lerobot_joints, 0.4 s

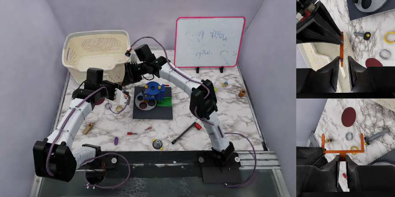R joints 43 133 123 -33 -33 25, 361 165 169, 8 81 -57, 55 -52 -66, 14. L joints -13 66 52 -32 24 93, 324 205 189, 53 -52 -67, -69 20 -70, 20. Camera -168 55 940, 49 -1 -87, -1 -100 1
{"right_j1.pos": 43.2, "right_j2.pos": 133.1, "right_j3.pos": 123.3, "right_j4.pos": -33.2, "right_j5.pos": -33.0, "right_j6.pos": 25.5, "right_grip.pos": 15, "left_j1.pos": -12.9, "left_j2.pos": 66.4, "left_j3.pos": 52.0, "left_j4.pos": -31.8, "left_j5.pos": 24.3, "left_j6.pos": 93.3, "left_grip.pos": 22}

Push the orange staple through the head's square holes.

{"right_j1.pos": 43.2, "right_j2.pos": 133.1, "right_j3.pos": 123.3, "right_j4.pos": -33.2, "right_j5.pos": -33.0, "right_j6.pos": 25.6, "right_grip.pos": 0, "left_j1.pos": -14.9, "left_j2.pos": 68.8, "left_j3.pos": 50.3, "left_j4.pos": -25.9, "left_j5.pos": 22.3, "left_j6.pos": 91.1, "left_grip.pos": 21}
